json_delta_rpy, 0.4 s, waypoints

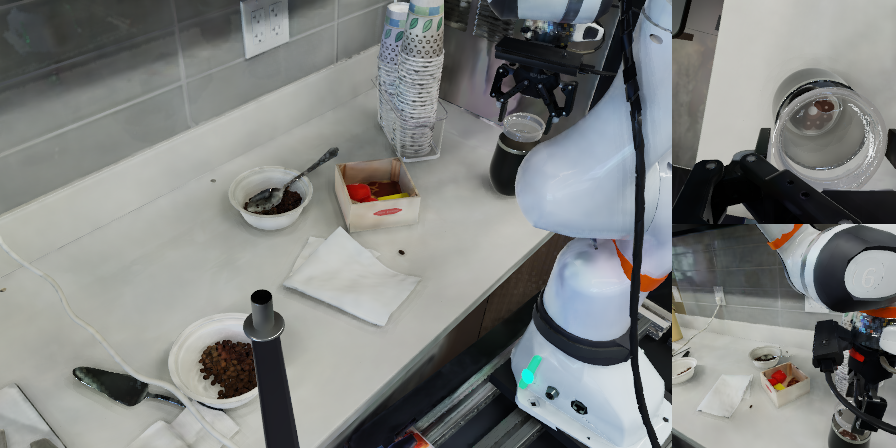R 334 -311 146, -4 10 -99, 94 34 0, 79. Camera -197 602 745, 58 -50 -65, -64 -77 2

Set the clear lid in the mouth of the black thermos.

{"arm": {"position": {"x": -0.6, "y": 1.6, "z": -25.2}, "rotation": {"roll": -0.1, "pitch": -0.4, "yaw": 1.0}, "grip": 0.46}}
